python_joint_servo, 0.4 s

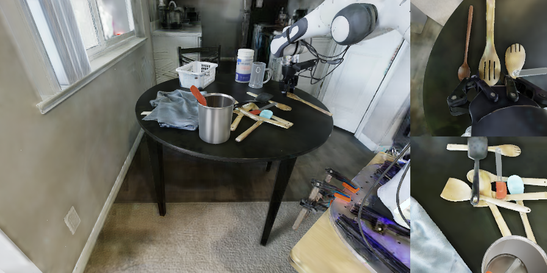R joints -16 60 -20 -63 11 112 -29, 626 -380 42, -20 -5 -98, 5 100 -6, 58. Camera 68 655 456, 65 -52 -55, -61 -79 2
arm.servo_j([-0.284, 1.048, -0.354, -1.098, 0.195, 1.959, -0.503])
arm.gripper.move(0.058)

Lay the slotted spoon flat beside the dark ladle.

arm.servo_j([-0.300, 1.125, -0.340, -1.015, 0.207, 1.980, -0.498])
arm.gripper.move(0.018)
